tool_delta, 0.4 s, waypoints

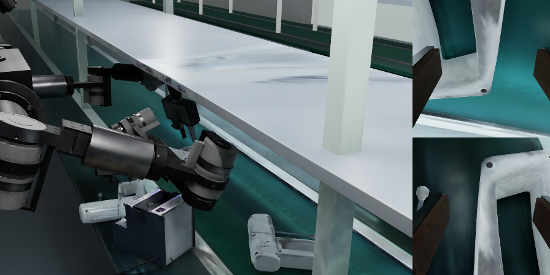R -266 650 1464, -12 73 67, 99 0 17, 49. L -66 648 1854, 23 94 23, -70 0 71, 49. Camera 730, 0 33 94, 100 0 0

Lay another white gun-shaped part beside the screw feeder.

done
